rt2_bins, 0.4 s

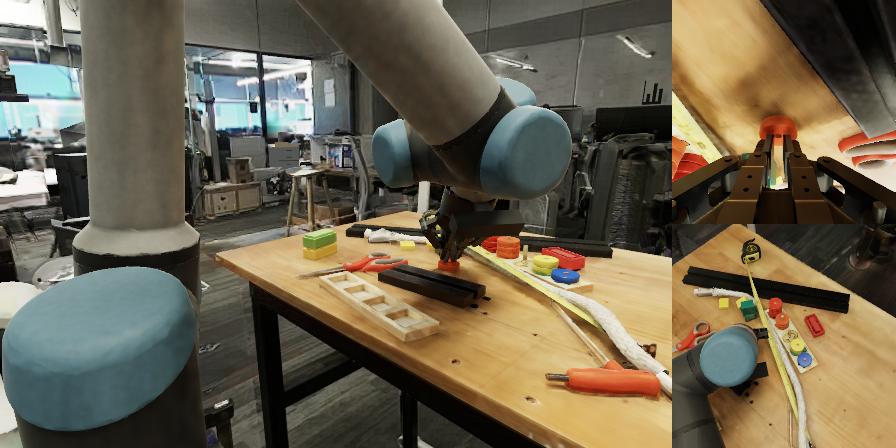R 531 77 33, 35 45 -82, -80 59 -1, 10. Camera -40 -308 244, 62 75 -23, 77 -64 -3

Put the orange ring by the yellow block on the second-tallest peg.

0 128 128 138 127 129 129 214
